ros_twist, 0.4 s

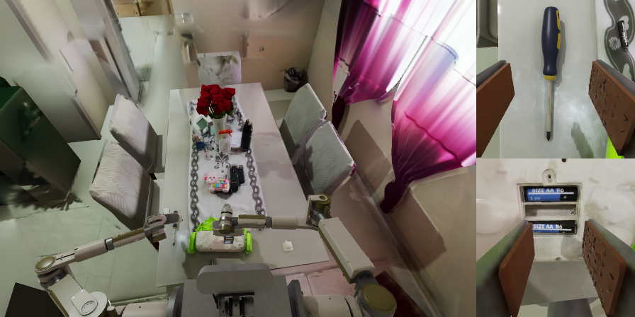R 393 27 94, 1 0 -100, -4 -100 0, 33. L 488 336 129, 41 4 -91, 10 -100 0, 52. Camera -73 -2 1302, 64 -2 -77, -4 -100 0

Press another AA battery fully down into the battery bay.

right_twist: {linear: {x: -0.002, y: -0.003, z: -0.001}, angular: {x: 0.00, y: 0.00, z: 0.00}}
right_gripper: {position: 0.000}
left_twist: {linear: {x: 0.000, y: 0.000, z: 0.000}, angular: {x: 0.00, y: 0.00, z: 0.00}}
left_gripper: {position: 0.052}
